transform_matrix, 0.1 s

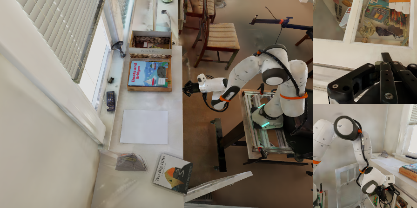R 630 -133 -123, 76 -18 -63, 11 98 -15, 0. Camera 763 595 1024, 4 -46 -89, -100 -9 1
matrix: -0.645 0.112 0.756 0.630 -0.043 0.982 -0.182 -0.133 -0.763 -0.150 -0.629 -0.123; gripper: 0.000

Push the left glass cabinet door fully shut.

matrix: -0.707 -0.021 0.707 0.594 -0.098 0.993 -0.068 -0.053 -0.701 -0.118 -0.704 -0.112
